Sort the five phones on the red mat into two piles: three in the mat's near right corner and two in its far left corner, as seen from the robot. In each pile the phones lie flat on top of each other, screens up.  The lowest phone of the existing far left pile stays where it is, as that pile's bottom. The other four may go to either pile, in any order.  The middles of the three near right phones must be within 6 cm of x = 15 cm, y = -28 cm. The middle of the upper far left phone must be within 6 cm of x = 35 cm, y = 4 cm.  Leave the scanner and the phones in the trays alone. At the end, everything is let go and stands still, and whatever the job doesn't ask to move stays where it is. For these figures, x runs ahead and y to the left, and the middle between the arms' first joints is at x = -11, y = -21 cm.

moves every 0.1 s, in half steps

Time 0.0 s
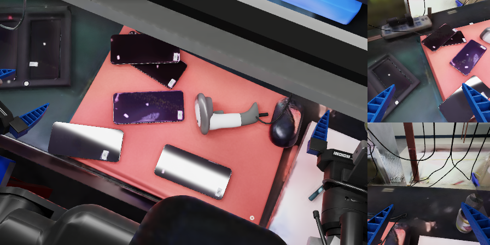C577 R587729303524529593597502474102e558716172 L421732319556560557572498431102e399705219

L507504501e500502503
L526512502497506500500e502506510
L551524502494514497500e502512521
L578534502494522497500e504518531
L599544497492528500500e507522539
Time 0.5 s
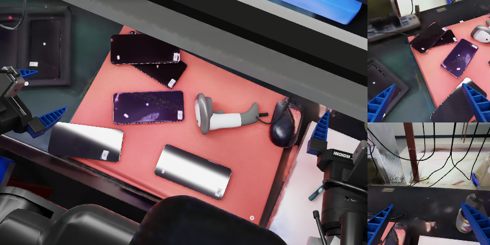C577 R587729303524529593597502474102e558716172 L433738319562562548564494424102e400708223

L619548491490532499500e510524548
L633546485492538500500e513526553
L639546472492542503500e514526560
L642544464493546507500e517524563
L639542453496548510500e520522566
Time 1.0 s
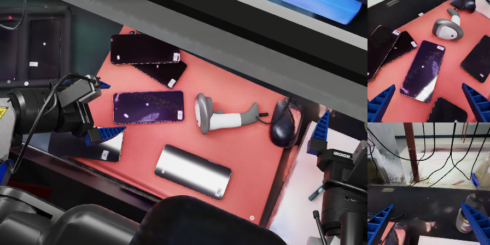C577 R587729303524529593597502474102e558716172 L466751313572567518534489406102e403714237

L632538443499550513500e521518565
L620536435500550514500e521514565
L606532432503550514500e523512563
L586532430506548517500e524508559
L568532435509544517500e524506553
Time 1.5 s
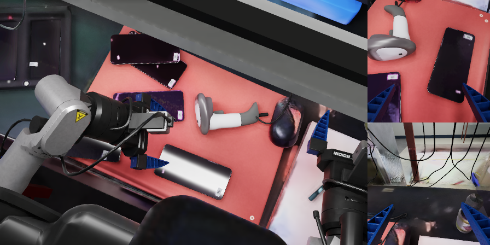C577 R587729303524529593597502474102e558716172 L493761296563577490492494400102e409717253

L552530439509540517500e522502549
L538526445510536515500e521500545
L529522455512532514500e517498538
L517518464510526512500e515498531
L509514476507518510500e511498524
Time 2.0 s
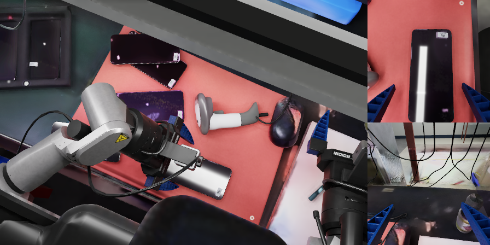C577 R587729303524529593597502474102e558716172 L501767284548586482466499406102e414718262

L504508487503510506500e506498514
L501502496e503500506
hold
hold
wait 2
L504512498
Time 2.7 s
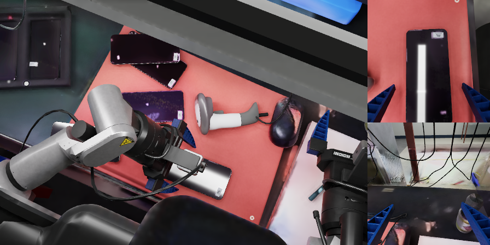C577 R587729303524529593597502474102e558716172 L502768283546587481463500407102e414717264

L510522498
L508516497e488486519
L508514497e481480529
L504518498
L506516494
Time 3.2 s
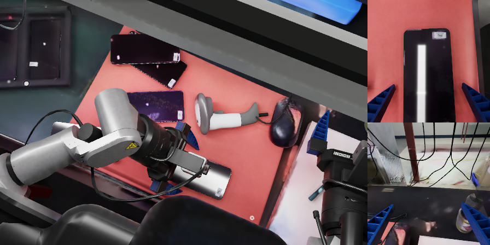C577 R587729303524529593597502474102e558716172 L504773283546587481463499407102e413716267

L506510497e491486521
L506508497e488482527
L500506500501500501460
L501502499500500500460
L500498500500500500460
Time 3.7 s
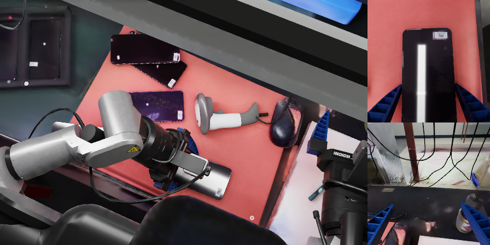C577 R587729303524529593597502474102e558716172 L504774283546587481463500407080e412714270

L500498500500500500460
L500498500500500500460
L500498500501500499460
L504488498
L507478498
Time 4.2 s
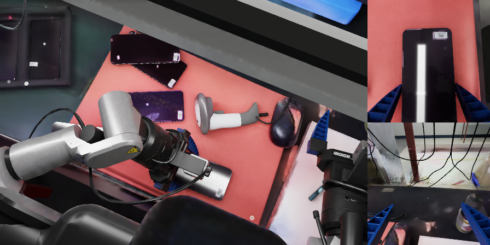C577 R587729303524529593597502474102e558716172 L505773282546587482463500407080e412713271

L517464500e504484537
L527454498e510478548
L518472498
L507492498
hold
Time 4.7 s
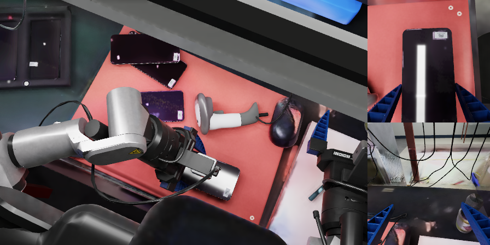C577 R587729303524529593597502474102e558716172 L508767282547587482463500407080e415711277

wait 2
L521506498497504500490e521506509
L570518490497516500490e573516525
L608520479499528499490e614518537
L591512476501526499490e598508530
L542504488503512500490e546500513
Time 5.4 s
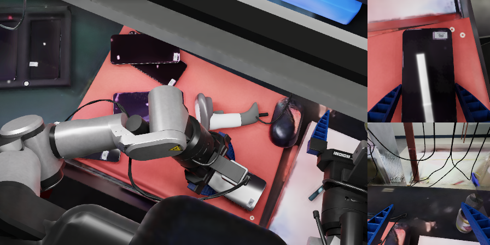C577 R587729303524529593597502474102e558716172 L525770278543587474449500414080e431714282

L510502496
L501500501
hold
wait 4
L500510500
L499520501
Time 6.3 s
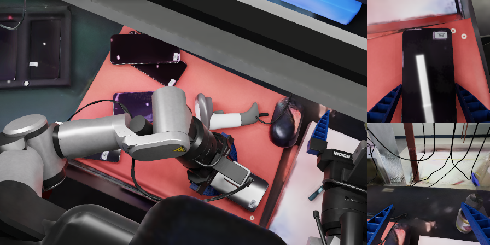C577 R587729303524529593597502474102e558716172 L526772278543587475449500414080e432714283

L499520499
L499514499e495486517
L500506497499500499514e495484520
L496504502501502501512
L497502500500500500510
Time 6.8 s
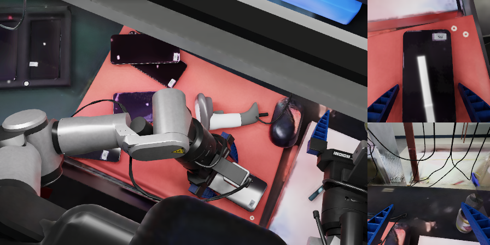C577 R587729303524529593597502474102e558716172 L526774278543587474449500414090e431712285

hold
hold
hold
L492484503500500500511
L483464509500500500511
L472434515500500500506
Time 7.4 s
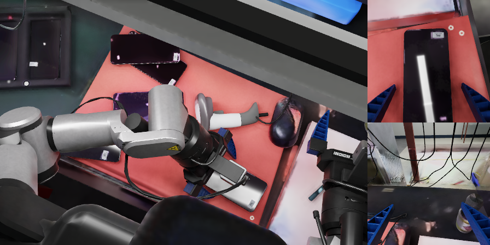C577 R587729303524529593597502474102e558716172 L523769279543587474449499414101e429710286

L464414518e463446548
L462406519e459432555
L459408519
L478446512
L496484507e495482511
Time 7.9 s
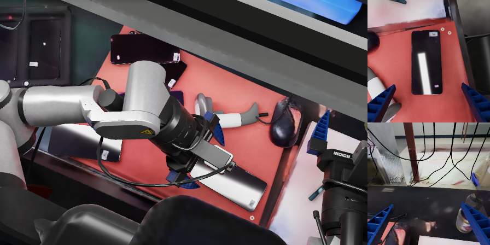C577 R587729303524529593597502474102e558716172 L515750283543586474449500414101e421699295

Le499490507
hold
hold
hold
L466526553500478508500e474494492
L370582663505432530500e420482471
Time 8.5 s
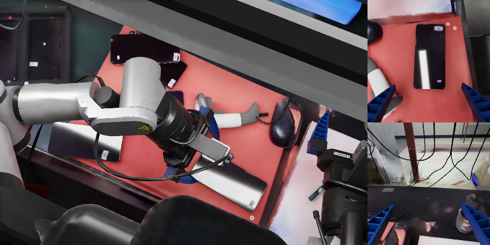C577 R587729303524529593597502474102e558716172 L509754292542589480461498408101e417697294

L263618735511400546500e383464452
L330572642506438531500e426474468
L382536572505464518500e457480478
L441516535503482508500e478490488
L465510516502492507500
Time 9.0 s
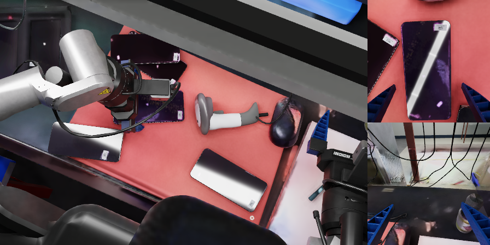C577 R587729303524529593597502474102e558716172 L475768320526597501505500400101e402691288

hold
hold
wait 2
L503508503
L504516504
L506522503
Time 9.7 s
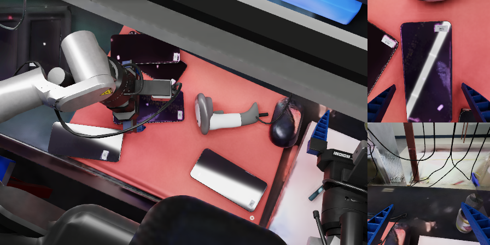C577 R587729303524529593597502474102e558716172 L476770321526597501505500400101e402692288

L507524501
L506518500e504494507
L503512500e502488510
L497506503500498500460
L499502501500498500460
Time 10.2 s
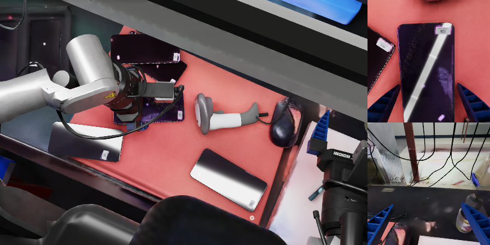C577 R587729303524529593597502474102e558716172 L477774321526597501505500400083e404693289

L499500501500500500460
L497500500500500500460
L497500500500500500460
L497502500500500500460
L505462483
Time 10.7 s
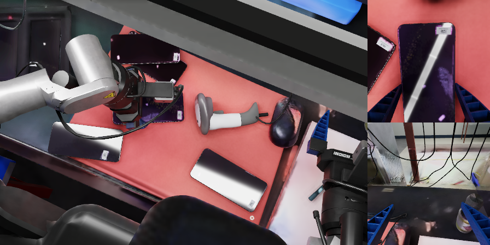C577 R587729303524529593597502474102e558716172 L477773320526597501505499400080e403691289

L510422466
L520406450
L522410439e489450520
L525414430e496444527
L524414431
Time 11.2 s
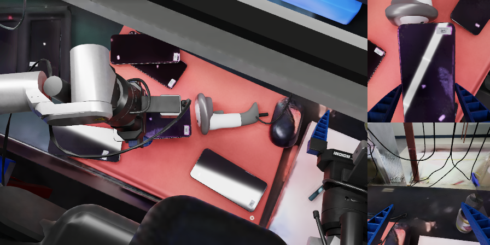C577 R587729303524529593597502474102e558716172 L481751304526597501506499400080e400682292

L513450460
L507484493
hold
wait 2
L513504498499502499490e511506505
L544518489496510496490e534522516
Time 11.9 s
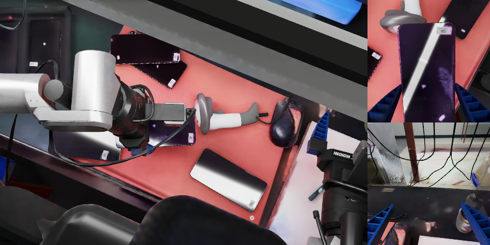C577 R587729303524529593597502474102e558716172 L485747301527596500503499400080e404681295

L583534474493520493490e566540527
L615548457491530492490e597548534
L630556439494540494490e620544537
L627560427499548499490e635532532
L614558426504550501490e638520523
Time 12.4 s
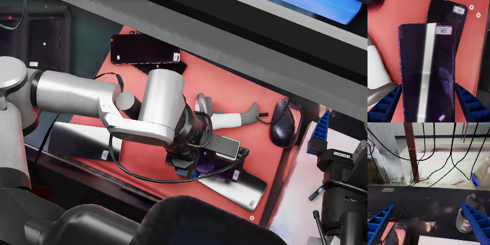C577 R587729303524529593597502474102e558716172 L514761287528595486470495405080e429691302

L589554435510546504490e626506512
L562542452511538505490e601498505
L535526472510524504490e562496501
L514510491504510501490e524498501
L503504500
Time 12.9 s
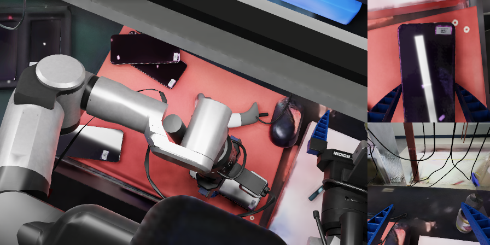C577 R587729303524529593597502474102e558716172 L525769279522597487449500414080e448691304

L501500501
hold
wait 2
L503510497
L503520497
L499520499
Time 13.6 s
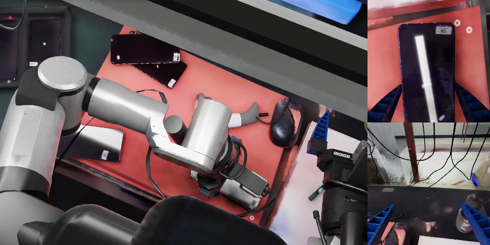C577 R587729303524529593597502474102e558716172 L526771279522597486449500414080e448692303

L499514499
L500508500500500500514e503492506
L499504499500500500512e503490506
L497502503501500501510
hold
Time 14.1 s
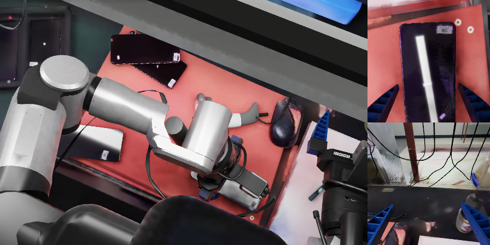C577 R587729303524529593597502474102e558716172 L526772278522597486449500414091e449691304

hold
hold
L494482503500500500511
L492464506500500500511
L470440497501500499506
L447428483
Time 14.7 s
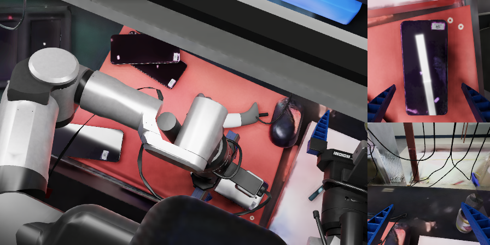C577 R587729303524529593597502474102e558716172 L521763278522597487449500414101e446687306

L464456485e472462518
L490486496e496476510
hold
hold
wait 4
L494502506499498499500e490502499
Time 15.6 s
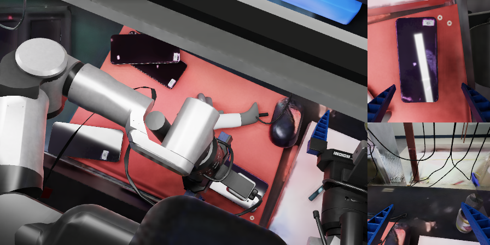C577 R587729303524529593597502474102e558716172 L518760277522597487449500414101e440683307

L475508520496490499500e462506497
L447516538494480500500e425510489
L415526552494474500500e393510479
L386532562496470502500e370502465
L354534563499468507500e360486453
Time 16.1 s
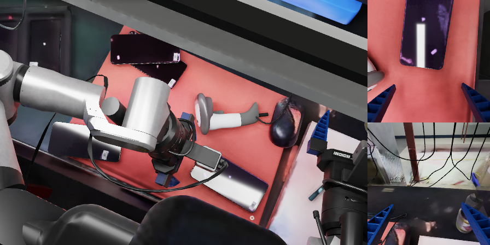C577 R587729303524529593597502474102e558716172 L498765289525596488467497406101e418683302

L332532558502468513500e364468443
L317526547506472517500e374452435
L316514534508480521500e394436435
L328504519506486522500e416428443
L353496509506492520500e441430452
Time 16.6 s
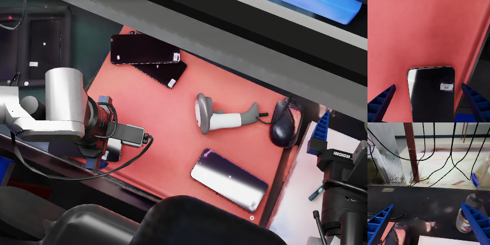C577 R587729303524529593597502474102e558716172 L453769299511599497486499401101e391670288

L388492504506496517500e461444463
L434494500503498511500e480466481
L476498499e493486493
L496500499
hold
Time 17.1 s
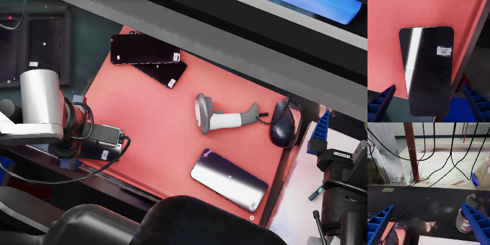C577 R587729303524529593597502474102e558716172 L442768299504600499487500401101e386663284

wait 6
L501510501
L504520501
L504526498
L501526499
L499520499
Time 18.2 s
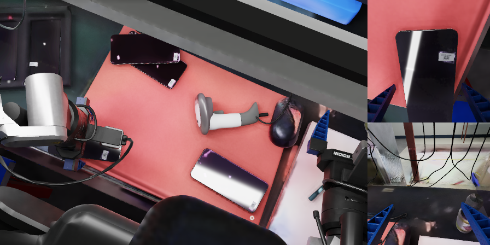C577 R587729303524529593597502474102e558716172 L443772299504600500487500401101e387667284

L499514499
L500506500500500500460
L500502500500500500460
L500502500500500500460
L499502499500500500460
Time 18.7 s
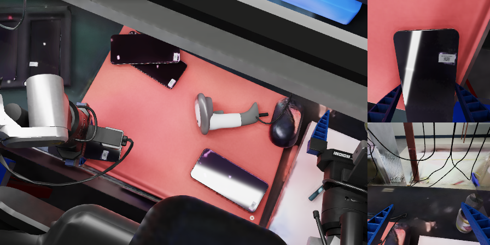C577 R587729303524529593597502474102e558716172 L442773299504600500487500401080e387668284

L499502499500500500460
L500500500500500500460
L507472498
L515442495
L530432498
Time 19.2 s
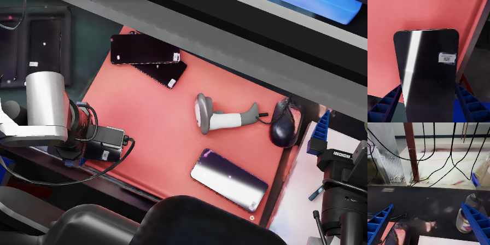C577 R587729303524529593597502474102e558716172 L444767298504600499488499401080e387665285

L537434496
L541436495
L540436496
L525462499
L511486503
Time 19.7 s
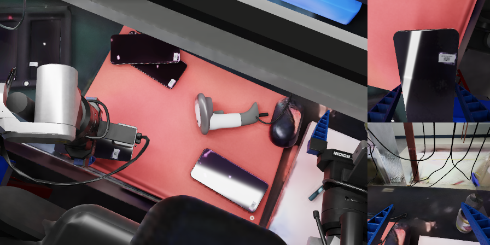C577 R587729303524529593597502474102e558716172 L452754297504600500487500401080e389662288

hold
hold
L508500500e503504503
L527506501497498494490e512518511
L554514501494498489490e522534521
L576520501493500487490e539548532
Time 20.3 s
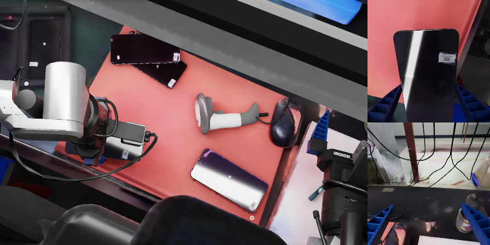C577 R587729303524529593597502474102e558716172 L459756297509600497488498401080e393666291

L600524496491502486490e556558542
L620524490488506486490e576560550
L631522481488510489490e598556554
L638518474491514492490e615548554
L638516463494520494490e630534549
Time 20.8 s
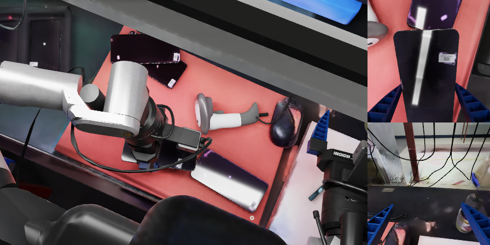C577 R587729303524529593597502474102e558716172 L491762292518597486480490403080e416680302

L632514457497524500490e643520542
L620512454502526504490e648506530
L606510455507526507490e646492517
L590510461512526508490e639480505
L573508470516524509490e626474493
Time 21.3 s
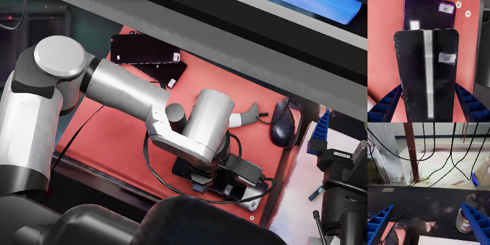C577 R587729303524529593597502474102e558716172 L519765280510599488459492409080e452680308

L557508477517522508490e609472484
L543506483516518507490e587474481
L531504491513512507490e563480483
L518502495509508503490e538488489
L506502500e513494495
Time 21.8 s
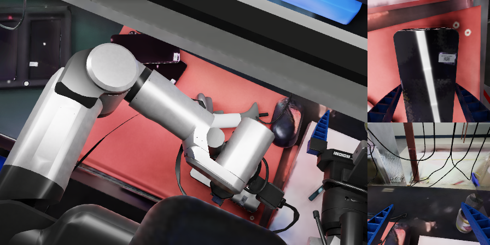C577 R587729303524529593597502474102e558716172 L528767277504600497449500414080e470676304

hold
hold
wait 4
L500510500
L500520500
L499520499
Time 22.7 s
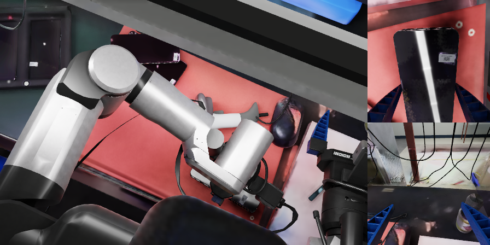C577 R587729303524529593597502474102e558716172 L528769277504600498449500414080e470676304

L499514499e508494497
L500506500499500501514e508490500
L499502501501500501512
L499500501501498501510
hold
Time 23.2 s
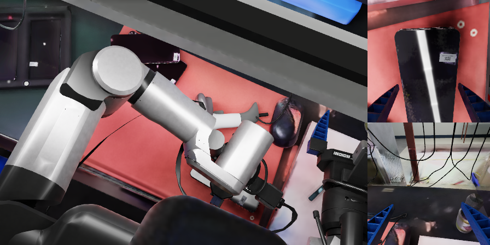C577 R587729303524529593597502474102e558716172 L528770277504600498449500414091e471675304

hold
hold
L497482500500500500511
L494464503500500500511
L482432513500500500506
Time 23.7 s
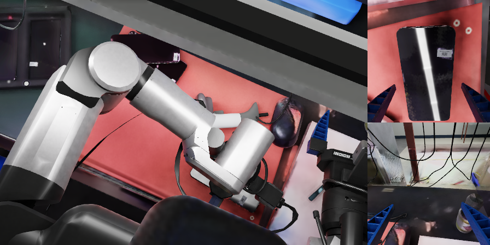C577 R587729303524529593597502474102e558716172 L526765277503600498449499414101e470672305

L468408522
L460410531e451418528
L456422532e448418523
L471456522
L493486507
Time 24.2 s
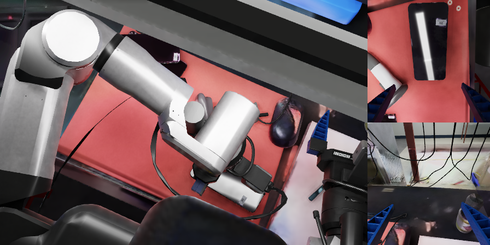C577 R587729303524529593597502474102e558716172 L518748283503600498449500414101e460657310

hold
hold
hold
hold
hold
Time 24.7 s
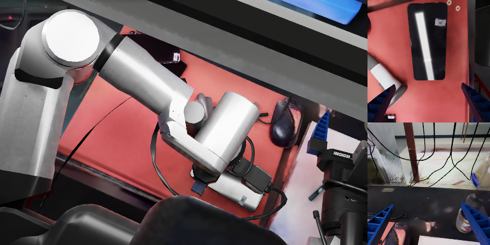C577 R587729303524529593597502474102e558716172 L518748283503600498449500414101e460657310

hold
hold
hold
hold
hold
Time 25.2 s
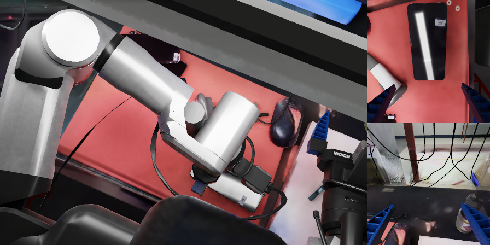C577 R587729303524529593597502474102e558716172 L518748283503600498449500414101e460657310

hold
hold
hold
hold
hold
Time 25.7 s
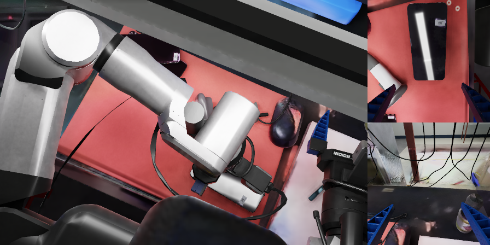C577 R587729303524529593597502474102e558716172 L518748283503600498449500414101e460657310

done
